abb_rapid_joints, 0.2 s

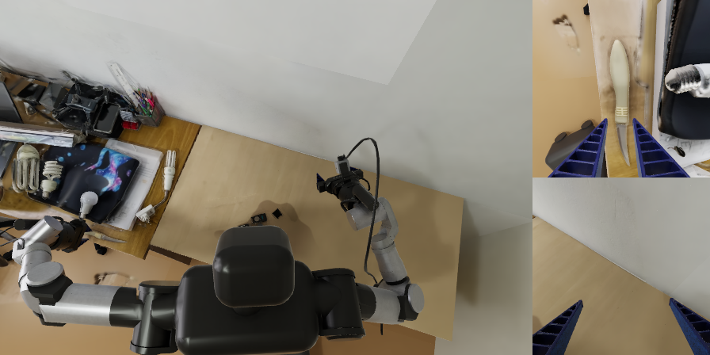R joints 1 -48 -12 -128 -50 60 -84, 440 -312 197, 79 22 -58, 27 -96 0, 103. L joints -21 91 -52 -57 127 47 63, 278 640 57, 22 4 -97, 91 -38 19, 32. Camera 14 -45 1299, 35 -2 -94, -6 -100 0
T_ROB_R: MoveAbsJ [0.9,-48.4,-12.1,-127.7,-50.1,59.9,-84.5], vmax, fine, tool0;
T_ROB_R: g_MoveTo 103.4;
T_ROB_L: MoveAbsJ [-20.5,91.1,-52.1,-56.7,126.6,47.0,62.8], vmax, fine, tool0;
T_ROB_L: g_MoveTo 32.3;

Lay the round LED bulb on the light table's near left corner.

T_ROB_L: MoveAbsJ [-18.7,100.8,-50.9,-66.3,127.4,47.6,62.5], vmax, fine, tool0;
T_ROB_L: g_MoveTo 42.7;
